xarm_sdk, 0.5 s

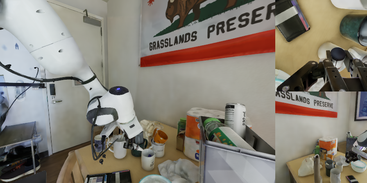R 569 -23 165, 36 24 -90, 73 53 44, 26. Camera 247 -464 517, 62 78 -12, 78 -62 1
arm.set_servo_cartesian([569.5, -23.3, 165.0, 154.0, 0.9, 125.6])
arm.set_gripper_position(253)

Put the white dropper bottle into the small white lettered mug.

arm.set_servo_cartesian([619.7, -29.9, 166.5, 156.5, -15.9, 102.7])
arm.set_gripper_position(2)
